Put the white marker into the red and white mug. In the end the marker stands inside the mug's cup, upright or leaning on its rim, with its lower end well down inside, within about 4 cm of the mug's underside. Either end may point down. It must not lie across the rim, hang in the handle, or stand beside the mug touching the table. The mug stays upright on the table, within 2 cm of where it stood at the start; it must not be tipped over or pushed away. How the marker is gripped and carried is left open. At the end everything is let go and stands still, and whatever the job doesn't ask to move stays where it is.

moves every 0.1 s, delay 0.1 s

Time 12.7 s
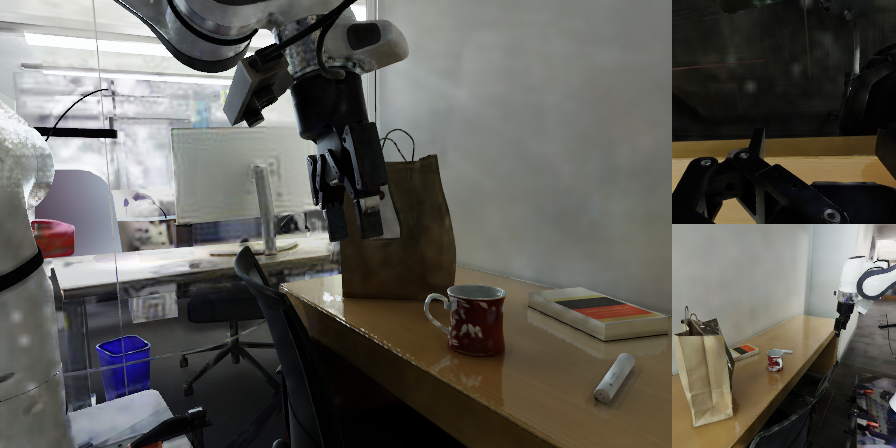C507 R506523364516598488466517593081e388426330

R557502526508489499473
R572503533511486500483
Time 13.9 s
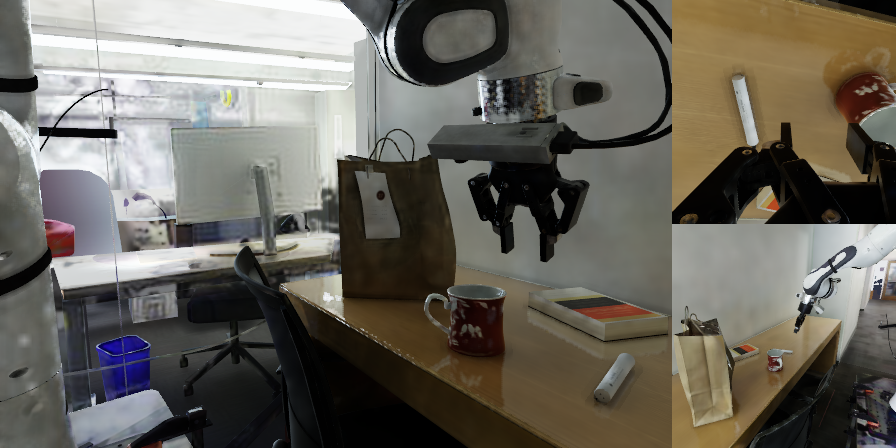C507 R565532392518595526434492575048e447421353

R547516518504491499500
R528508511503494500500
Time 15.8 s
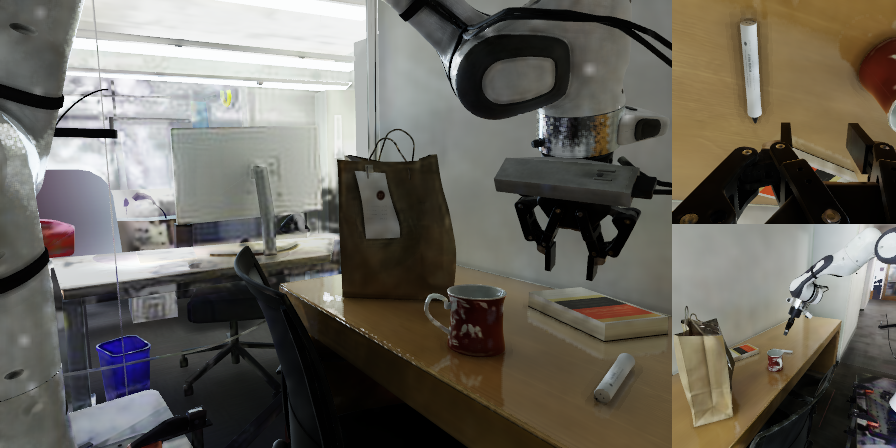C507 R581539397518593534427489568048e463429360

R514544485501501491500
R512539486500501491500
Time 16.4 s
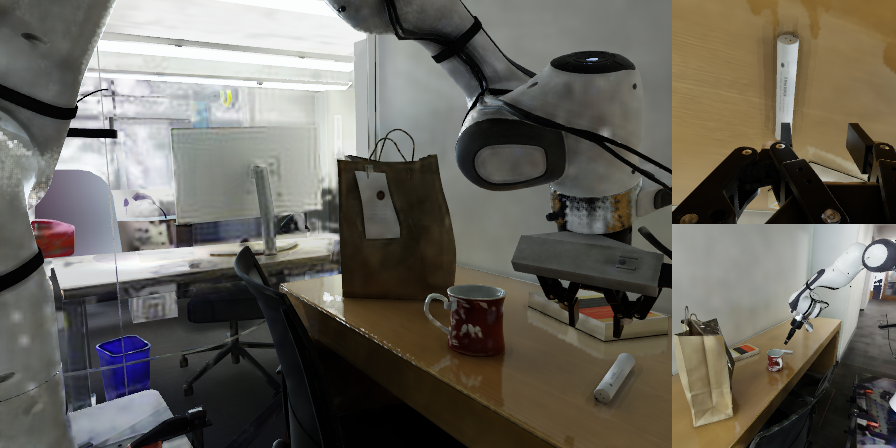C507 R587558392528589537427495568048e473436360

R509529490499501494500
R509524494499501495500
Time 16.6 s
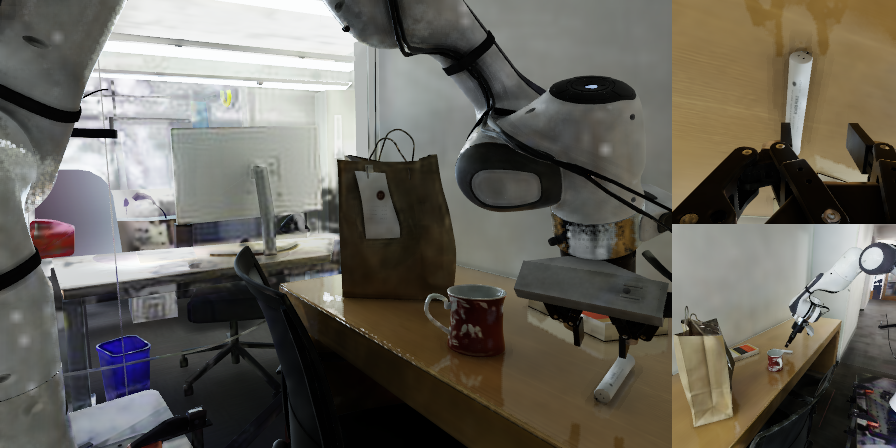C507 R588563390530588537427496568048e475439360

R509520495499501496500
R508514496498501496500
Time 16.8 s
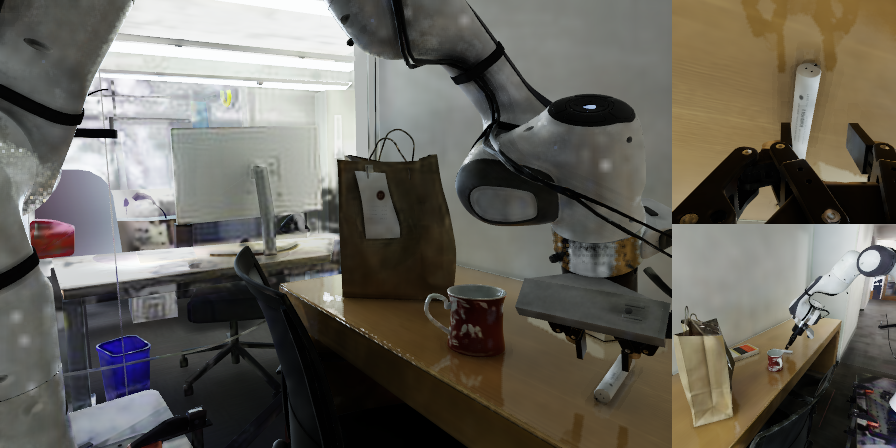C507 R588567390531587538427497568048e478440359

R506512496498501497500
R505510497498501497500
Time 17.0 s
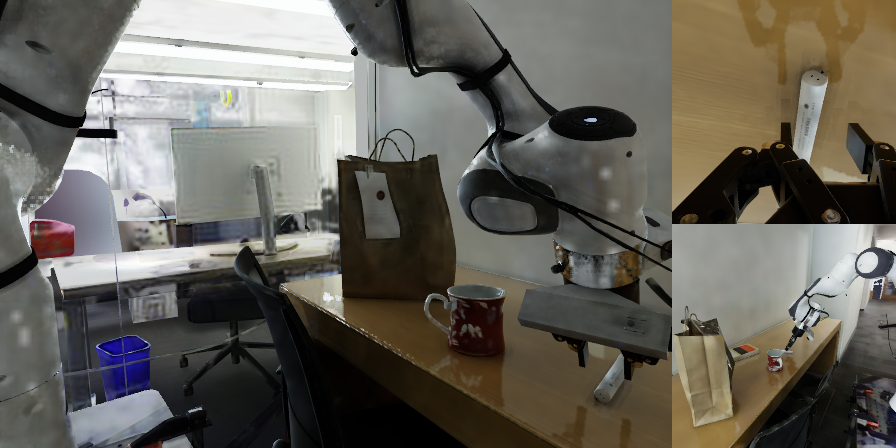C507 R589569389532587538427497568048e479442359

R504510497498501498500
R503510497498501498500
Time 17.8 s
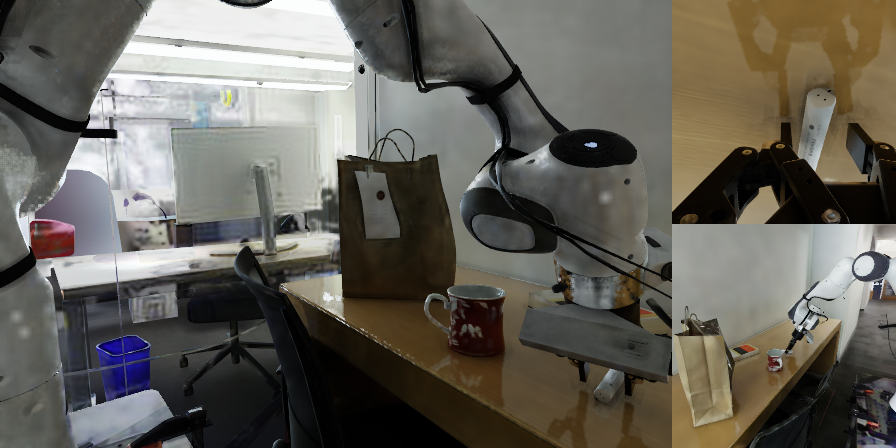C507 R589574389532586538427497569049e482445359

R502501497497501498500
R501501497497501498500
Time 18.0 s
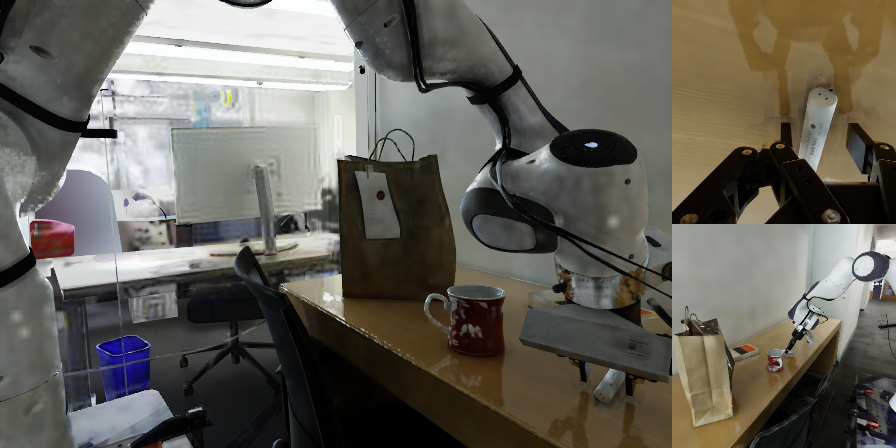C507 R590574389533586538427497569049e482445359

R500501498
R499501498
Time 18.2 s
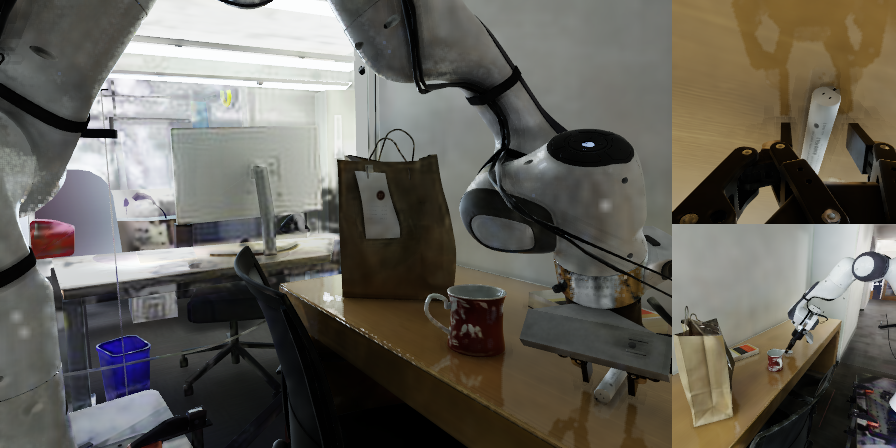C507 R590574389534586537428499569049e482445359

R499501499
R498501499
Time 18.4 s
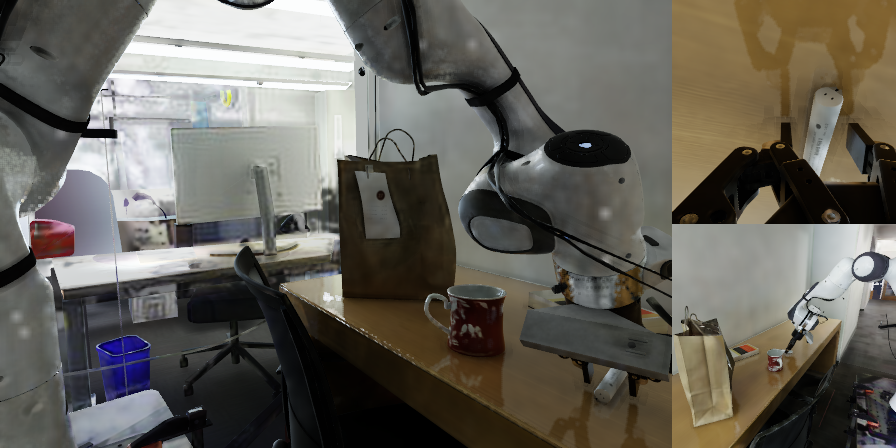C507 R591574389535587536428500569049e482445359

R498500500
R498500500
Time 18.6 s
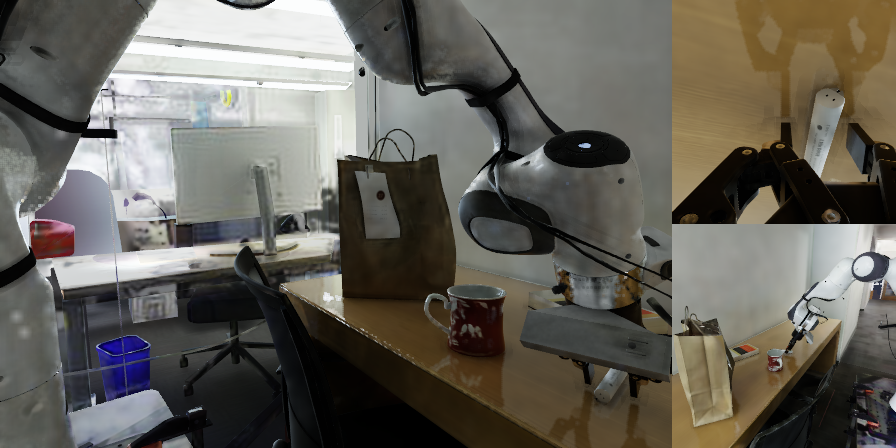C507 R591574389535587536428500569049e482445359

R498500500
R498500500
R498500499
R498500499
R498500499
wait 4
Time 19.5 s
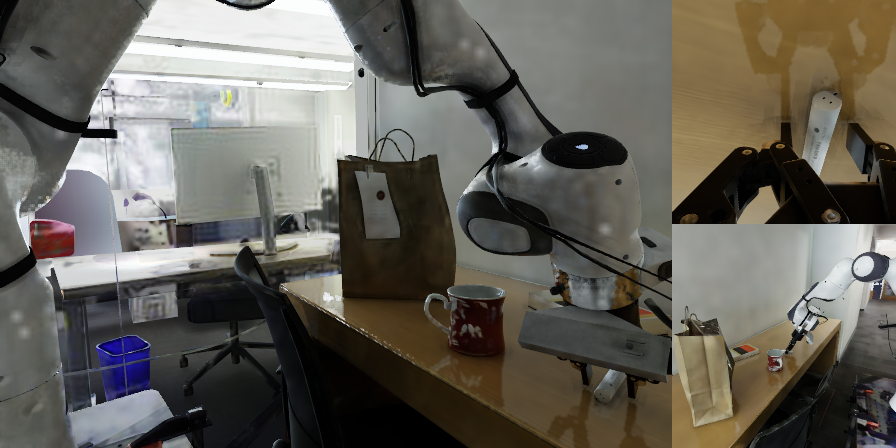C507 R590575389534587536428500569049e482445359

R500498499500500500460
R500498500500500500460
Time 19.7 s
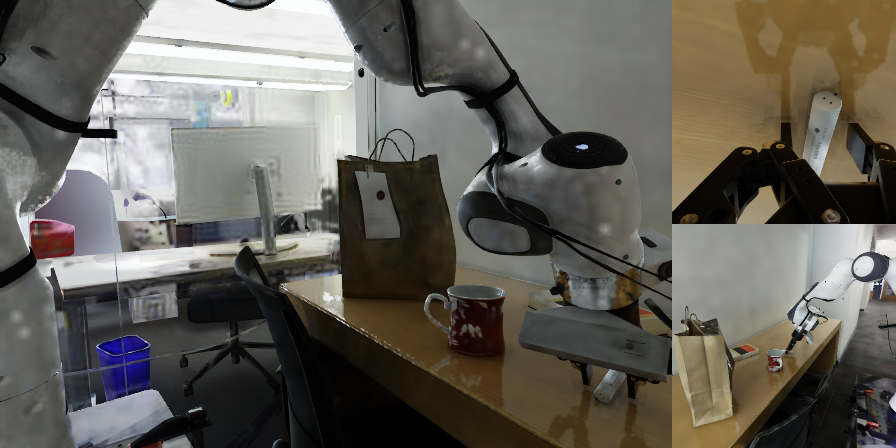C507 R590575389534587536428500569047e482445359

R500498500501500500460
R500498500501499500465
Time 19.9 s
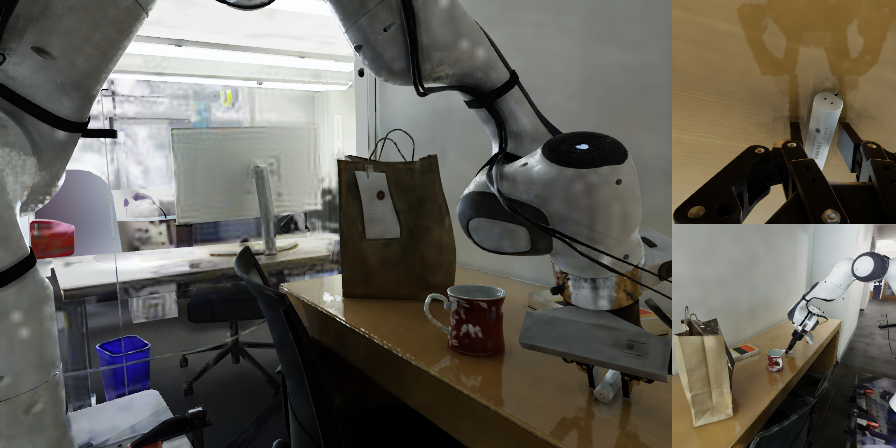C507 R590575389535587536428500569030e482445359

R500498500501499500476
R500498500501500500481
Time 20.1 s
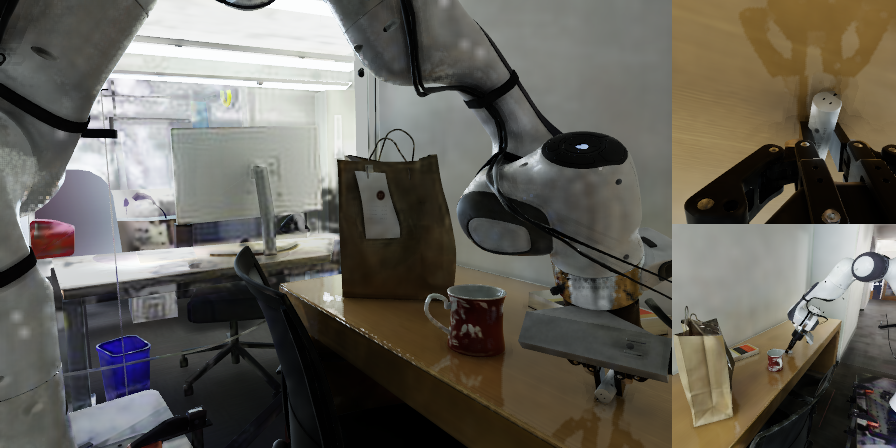C507 R590575389535587536428500569019e482445359

R500498500501500500481
R500498500501500500481
R499498500
R499499500
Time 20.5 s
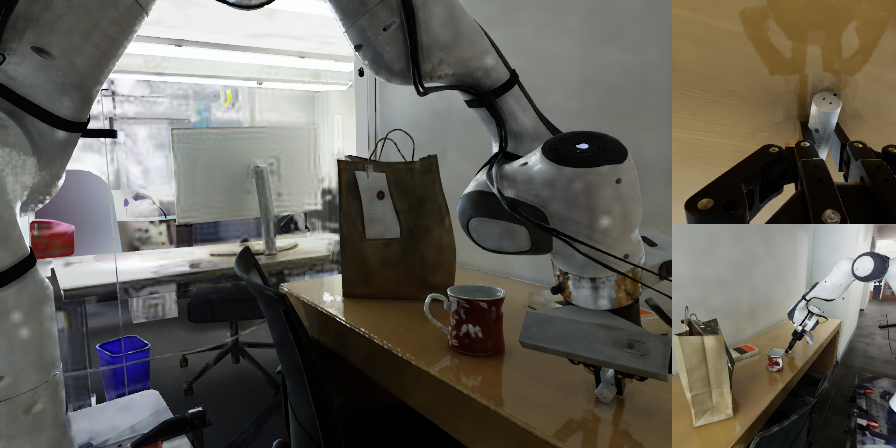C507 R590574389535587536428500569019e482445359

hold
hold
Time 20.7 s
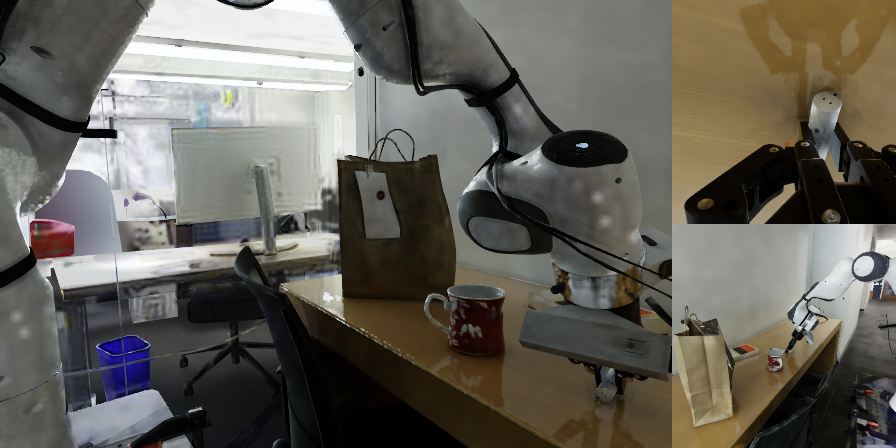C507 R590574388535587536428500569019e482445359

R498484501498498502490
R497467503496496503490
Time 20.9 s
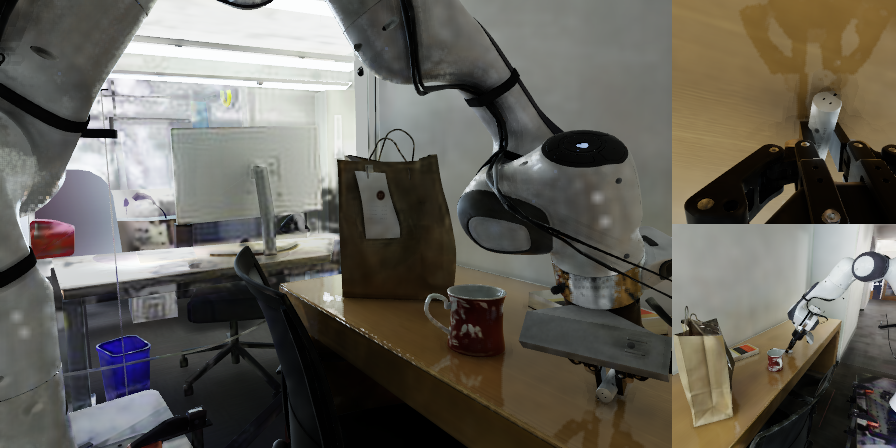C507 R590574388535587536428500569019e482445359

R494448504489493506490
R489436506484491508490
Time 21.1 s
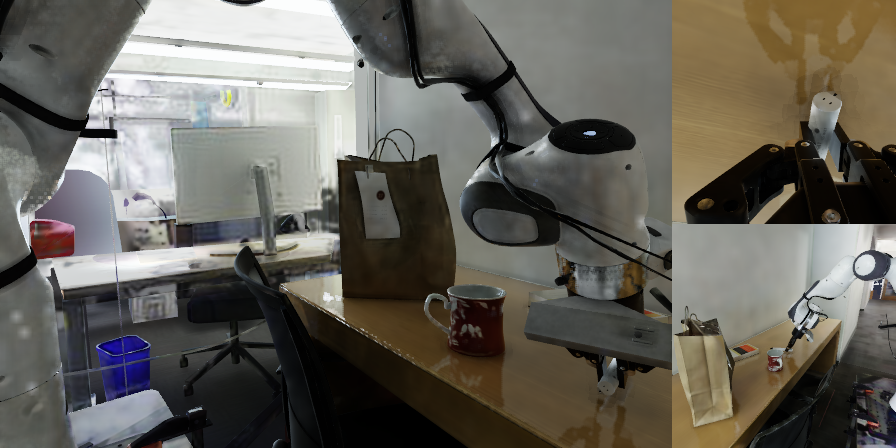C507 R591570388533588536425501566019e480443359

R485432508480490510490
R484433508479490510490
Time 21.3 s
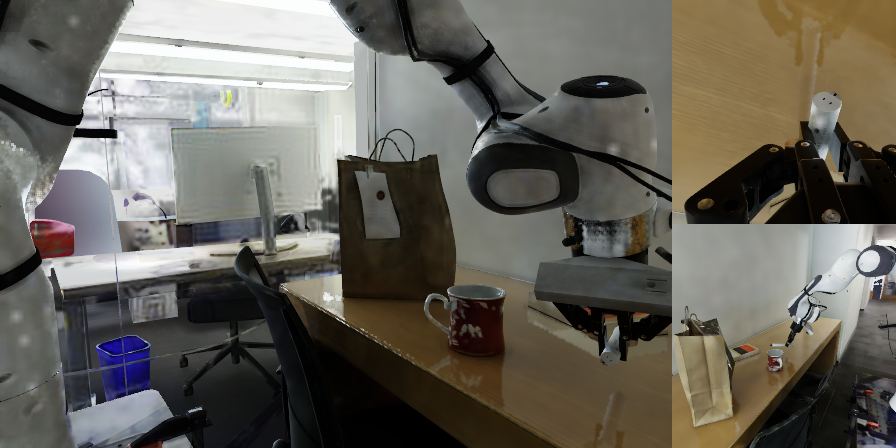C507 R590560389527591531421503561019e475439361

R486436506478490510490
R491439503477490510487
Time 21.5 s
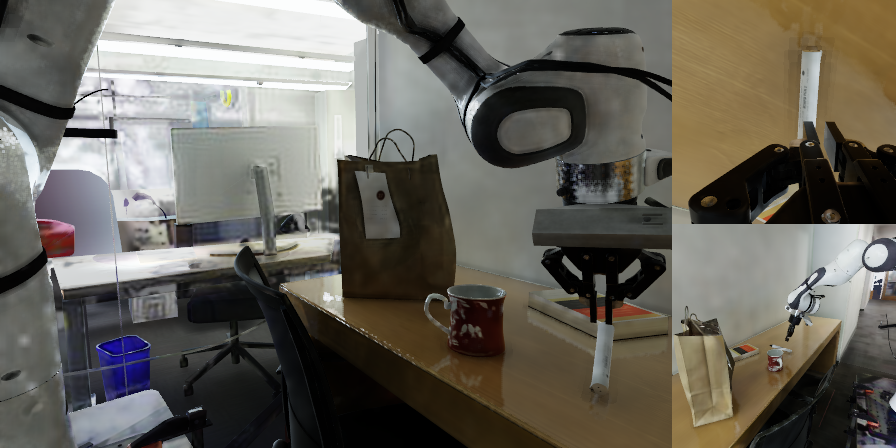C507 R586549391520595523416504555010e469434362

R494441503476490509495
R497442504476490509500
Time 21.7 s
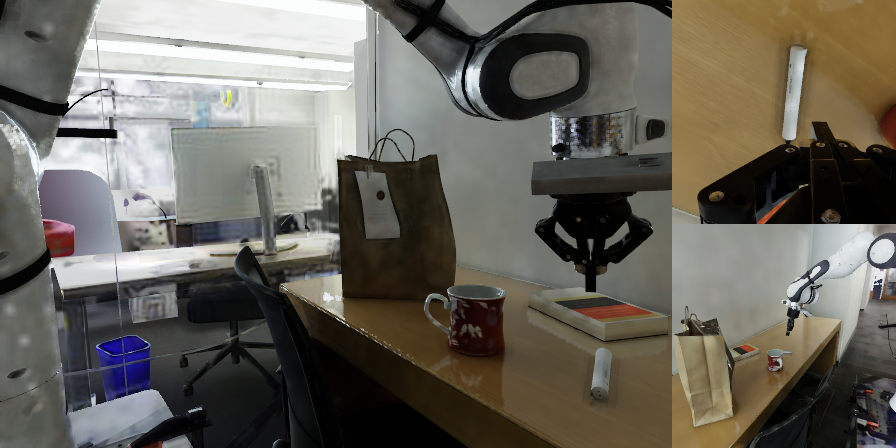C507 R583540391513598515412504548001e465432363

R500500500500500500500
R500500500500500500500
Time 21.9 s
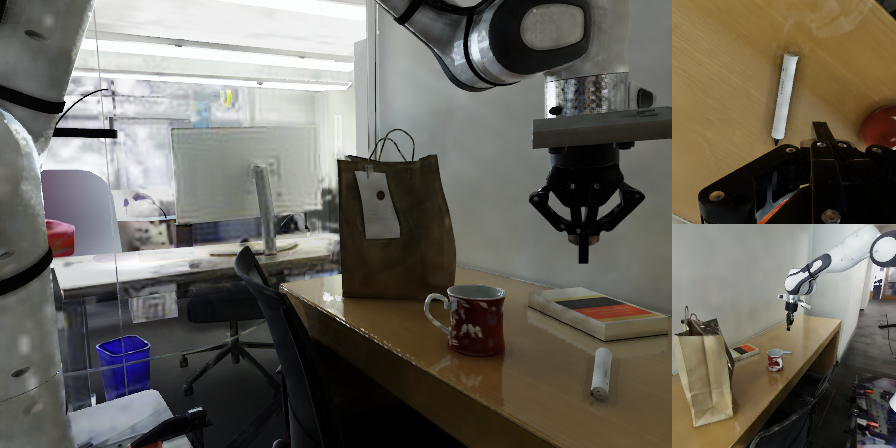C507 R581531393508599508409504542000e464431363

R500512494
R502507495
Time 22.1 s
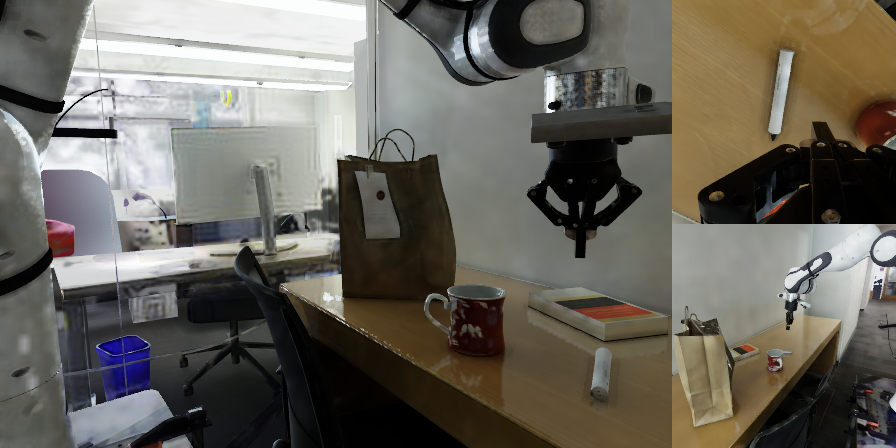C507 R580532392507599509410502543001e464431363

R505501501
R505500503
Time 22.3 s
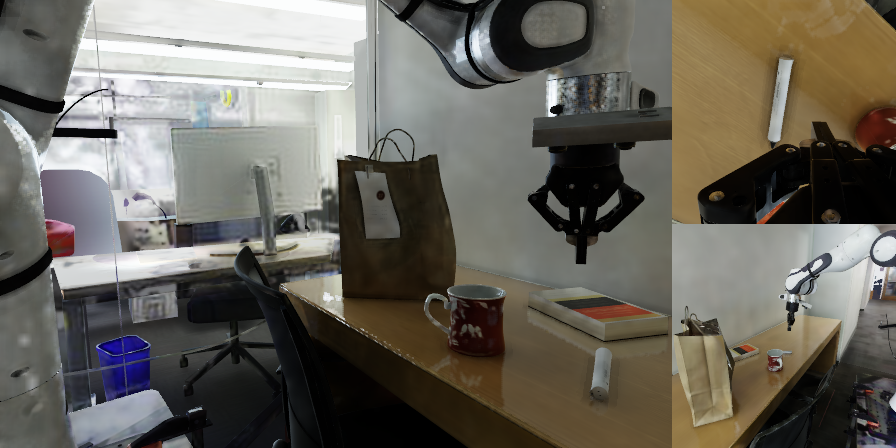C507 R580533391506599509410502543001e464431363

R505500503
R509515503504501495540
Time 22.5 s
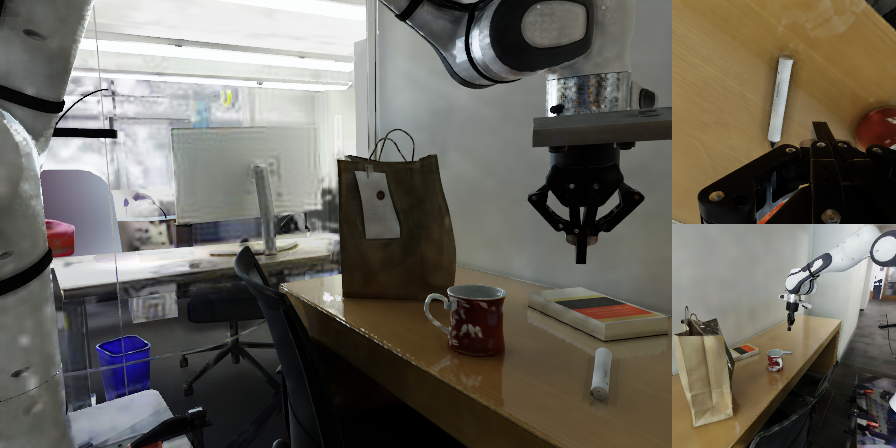C507 R580533391506599509410502543001e464431363

R513529502508503493540
R513537500511504493540
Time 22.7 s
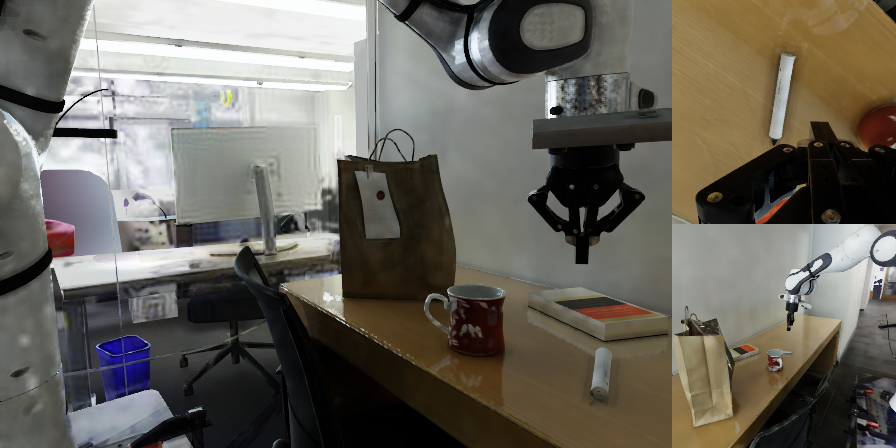C507 R581534392508599511410503543009e464431363

R514546497512505493535
R517549497513505492525
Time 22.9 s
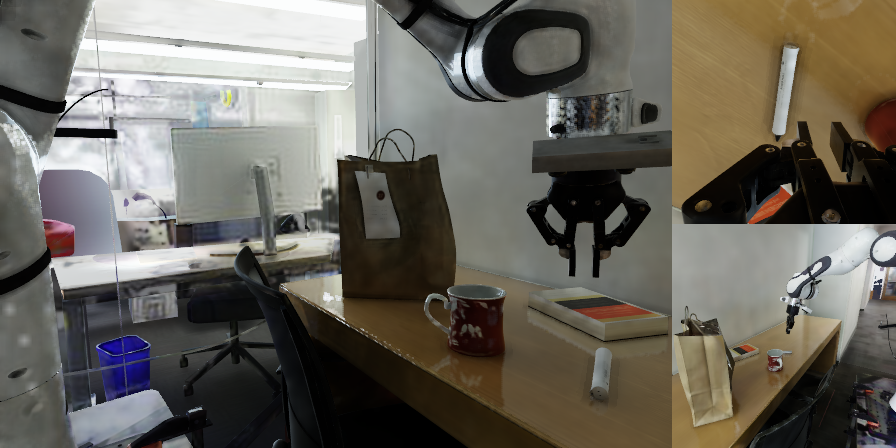C507 R582539392512598517411503545028e465431362

R517546499512505493516
R517548499512505493505
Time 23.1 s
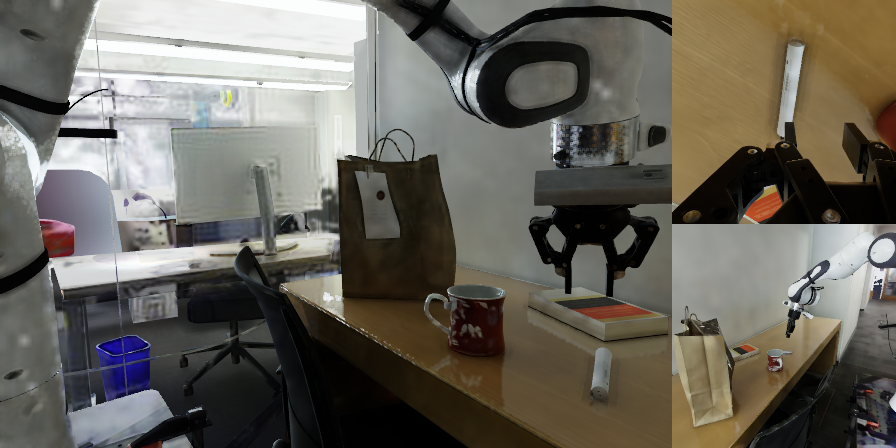C507 R584545392516596524412503547046e467432361

R518548500513505492500
R518545500512505492500
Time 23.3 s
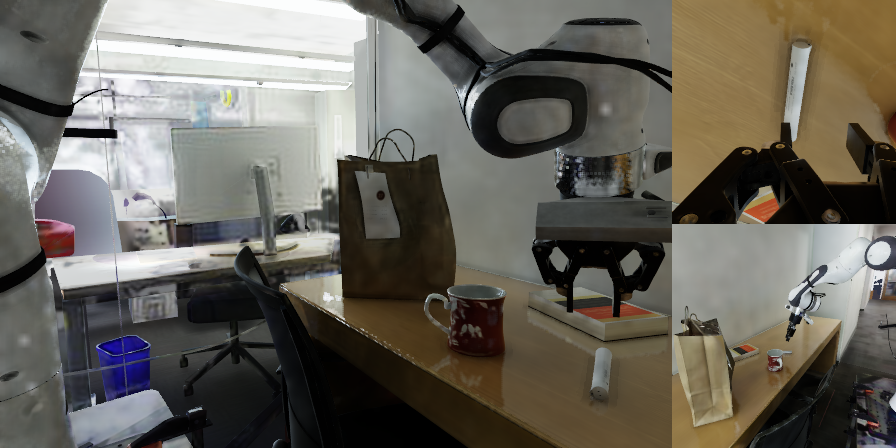C507 R585551392520593530413502550048e470434360

R515543498509504494500
R513538498507503496500
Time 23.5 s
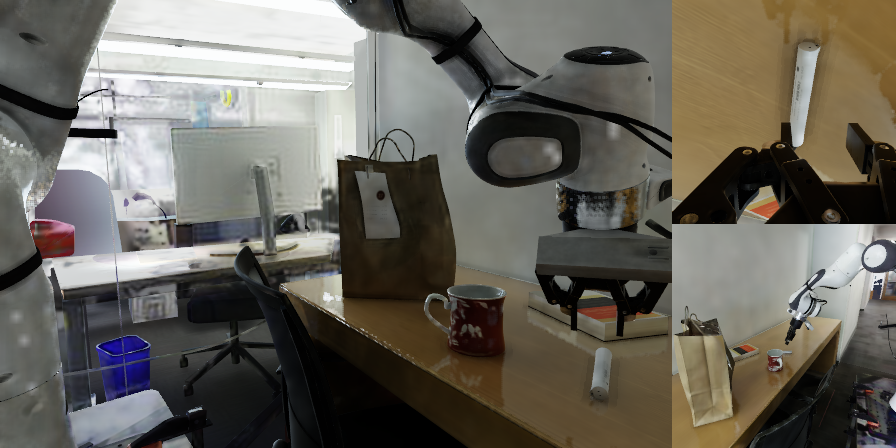C507 R587558392524590536414502552048e473437359

R512533500505502496500
R513528502504502497500
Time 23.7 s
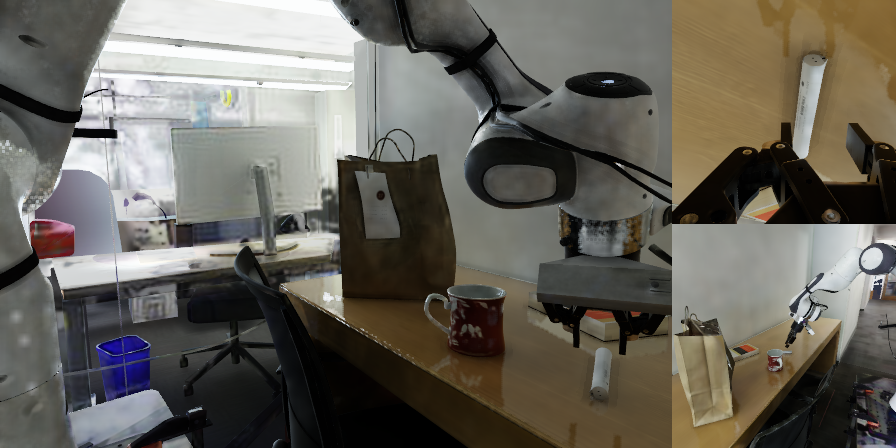C507 R587563391526589539415501553048e476439358

R513522502503502497500
R513519502502501498500
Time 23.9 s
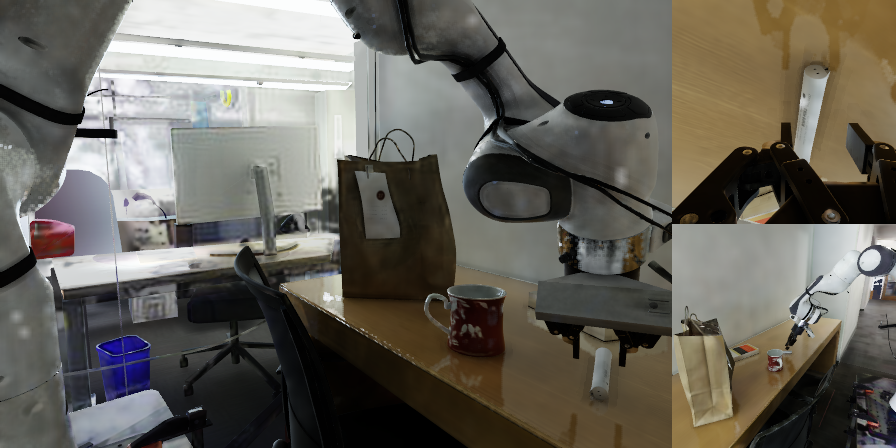C507 R587566391527588540415501553048e478440357

R513517502
R513516501
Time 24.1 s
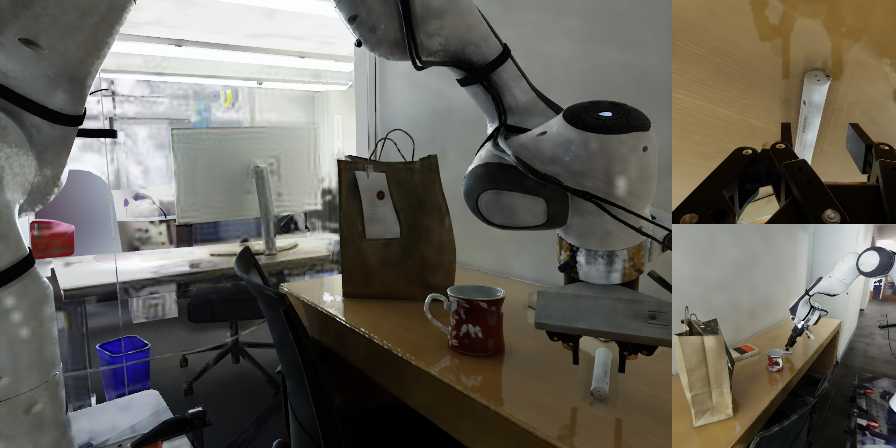C507 R587568391527587541416501553048e479441357

R513516501
R513517501
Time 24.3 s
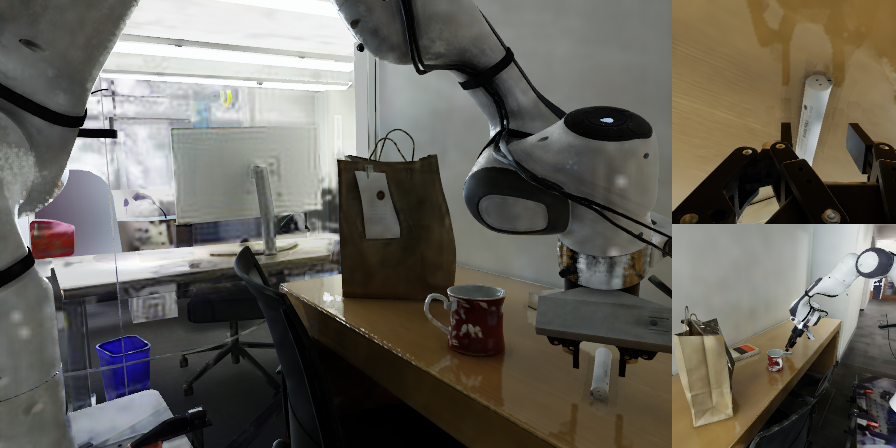C507 R587569391527587541415501553048e480442357

R512517501
R512515501
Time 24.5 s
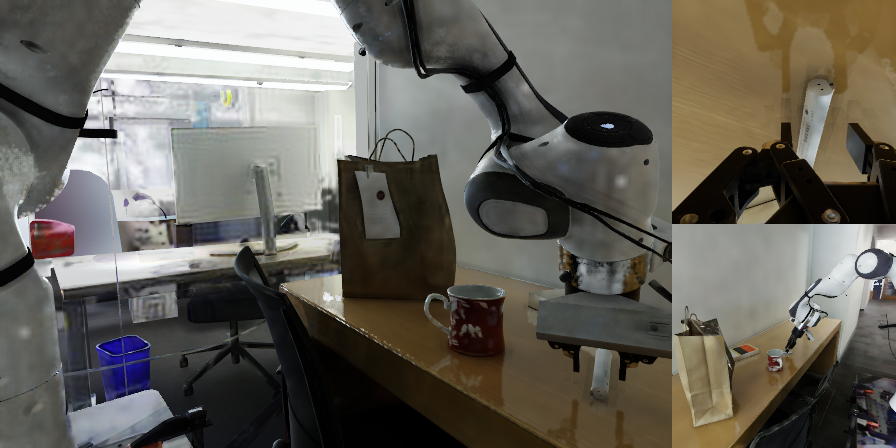C507 R588571391527587541415501553048e480443357

R512512501
R512510501
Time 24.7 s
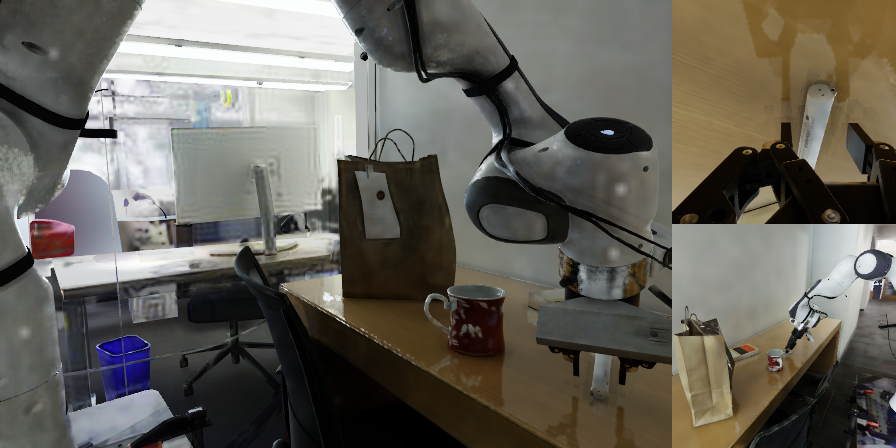C507 R588572391527587541415501553048e481443357

R512508501
R511507501
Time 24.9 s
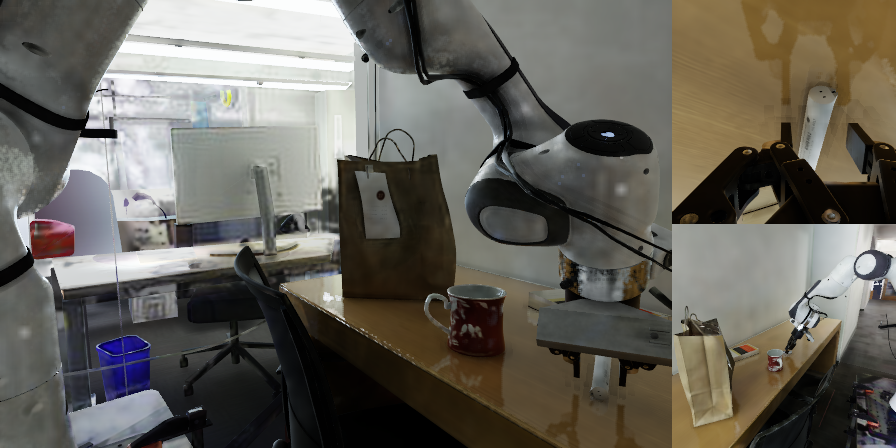C507 R588572391527587541415501553048e482444357

R510507501
R507506501
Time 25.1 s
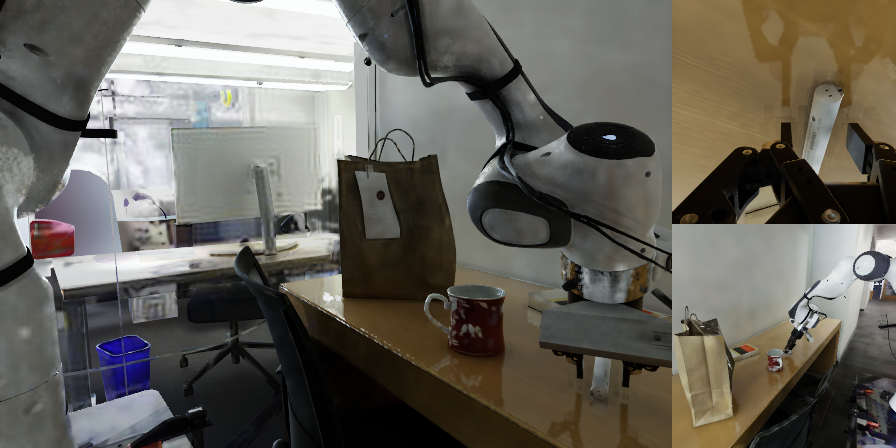C507 R589573391528587541416502554048e482445357

R504503501
hold
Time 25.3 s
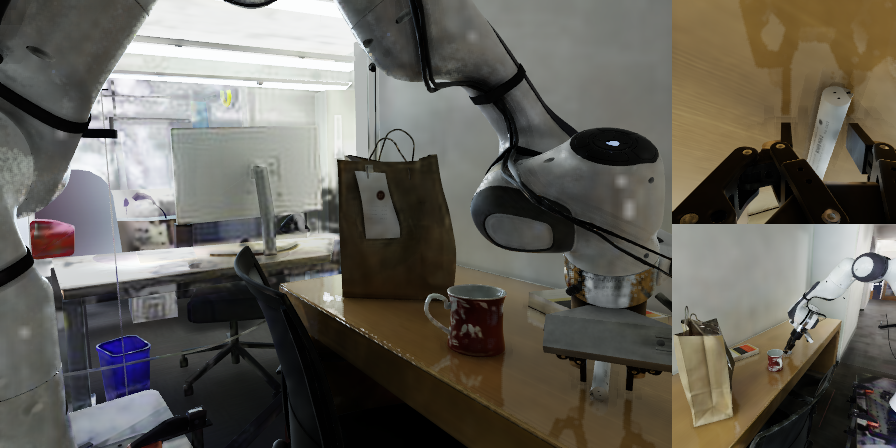C507 R590574391528587541416502554048e483446357

hold
R499498500
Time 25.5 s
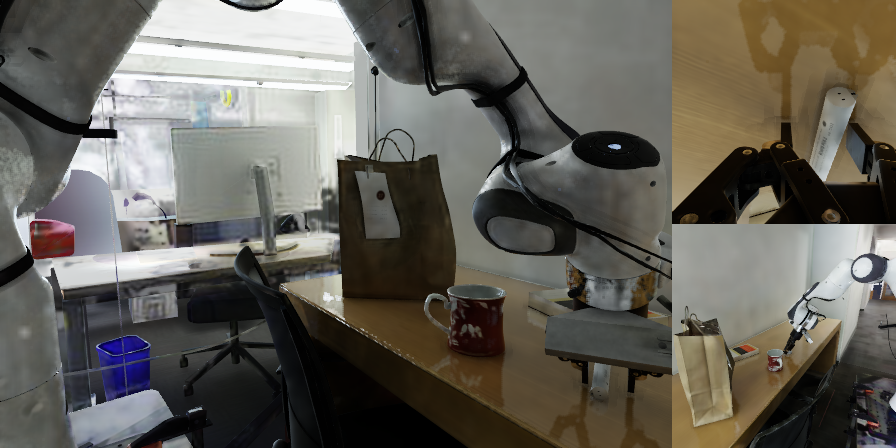C507 R591575392528587541416502554048e484447357

R498498500
R497499499
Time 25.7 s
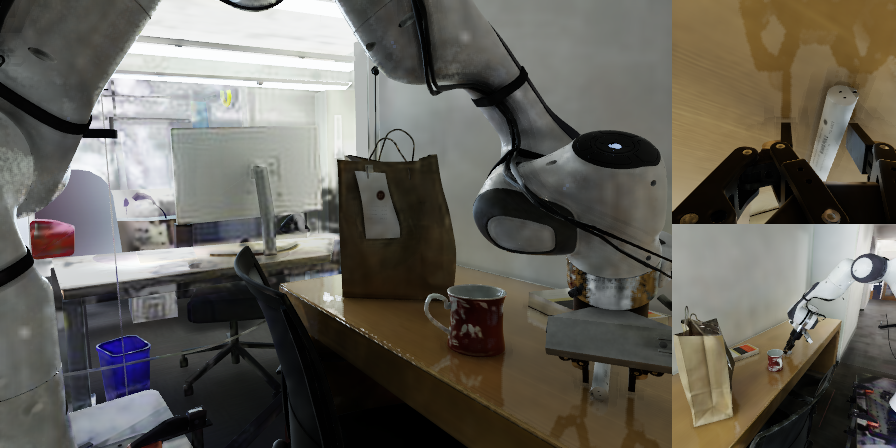C507 R591574392529586541416502554048e484447357

R497499499
R497499499
R497499499
R497499500
R497499500
R494498502500500500460
R491498503500500500460
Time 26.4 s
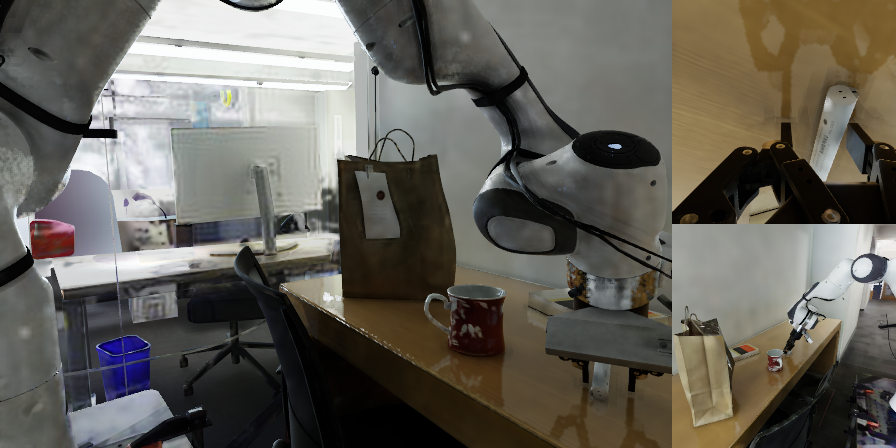C507 R591574392529586541416502554047e484447357

R491498503500500500460
R492497501500500500466
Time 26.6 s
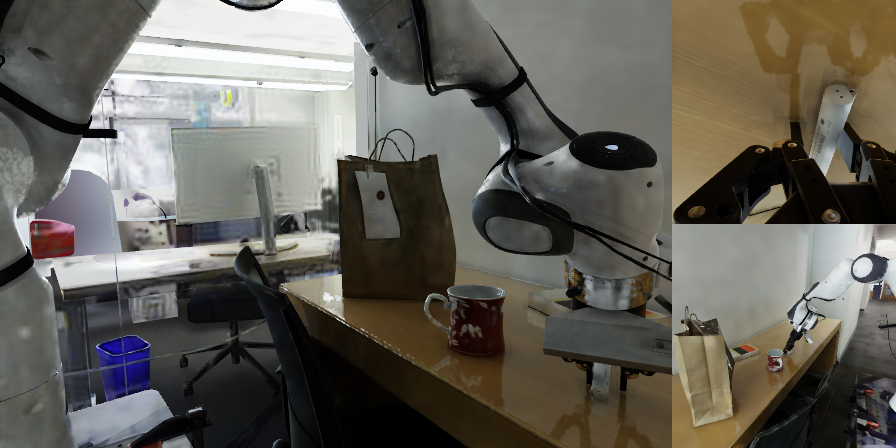C507 R591575392529586542416502554030e484446357

R494497500499500500476
R496497499499500500481
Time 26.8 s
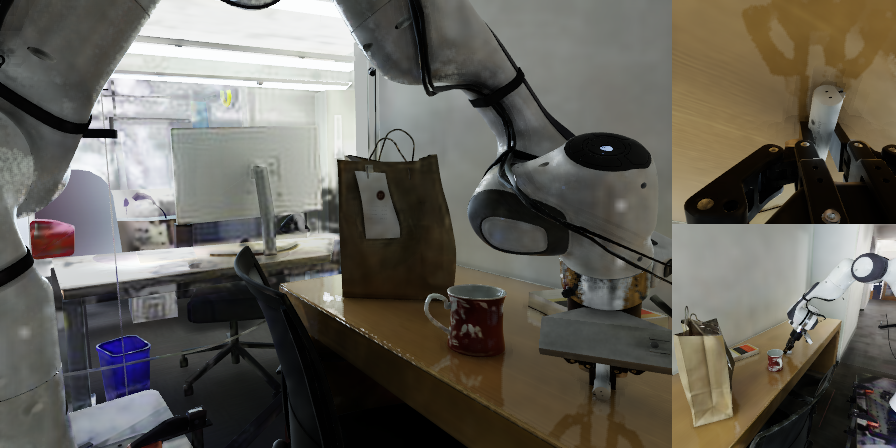C507 R590575393529586542416502554019e483446357

R496497499500500500481
R496497499500500500481
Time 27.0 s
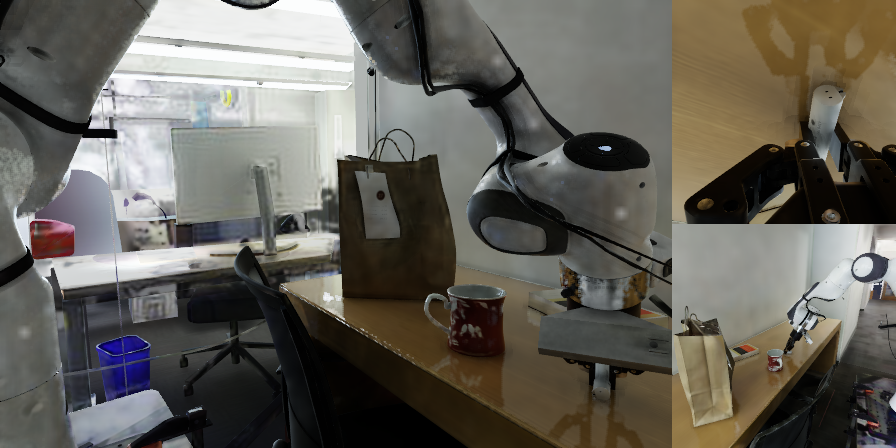C507 R590575393529586541416502554019e483446357

R497497499
R498497499
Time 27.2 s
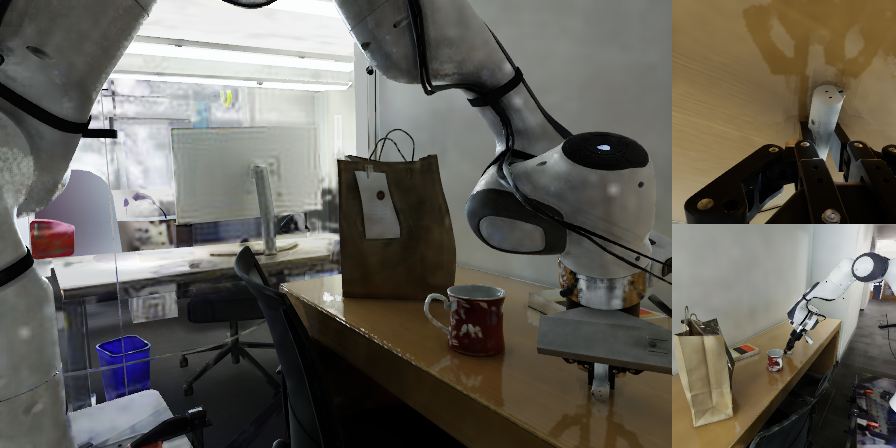C507 R589574393529586541416502554019e483446357

R498483500498499501490
R498469501496498502490
